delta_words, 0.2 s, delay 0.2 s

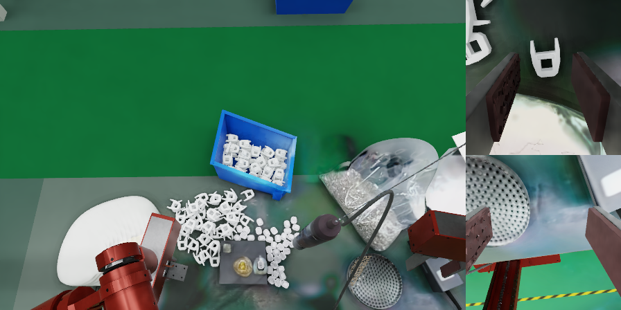R 370 639 29, -5 97 -26, 98 0 -18, 59. L -147 697 29, -1 100 0, -24 0 -97, 33. Camera 739, -1 92 38, 100 1 0

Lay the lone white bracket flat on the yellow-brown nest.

R right 0 open 1 L right 1 down 14 ccw 5 open 1
